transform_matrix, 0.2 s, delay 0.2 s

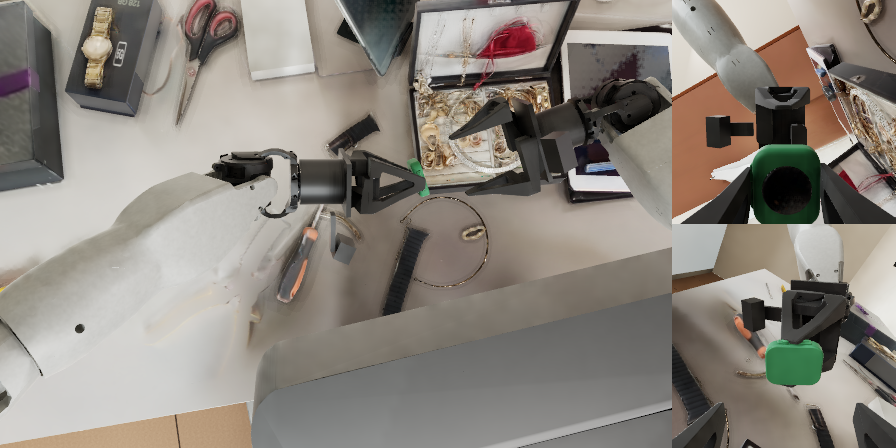R 369 -159 127, -12 99 -9, 88 15 46, 74. L 364 -87 120, -20 -98 -10, 48 -1 -88, 41. Camera 161 60 992, 19 -5 -98, -23 -97 0
right matrix: -0.470 0.875 -0.115 0.369 0.028 0.145 0.989 -0.159 0.882 0.461 -0.092 0.127; gripper: 0.074
left matrix: -0.856 0.477 -0.198 0.364 0.219 -0.011 -0.976 -0.087 -0.468 -0.879 -0.095 0.120; gripper: 0.041

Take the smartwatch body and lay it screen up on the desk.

right matrix: -0.471 0.874 -0.116 0.368 0.026 0.145 0.989 -0.125 0.882 0.463 -0.091 0.124; gripper: 0.076
left gripper: 0.000
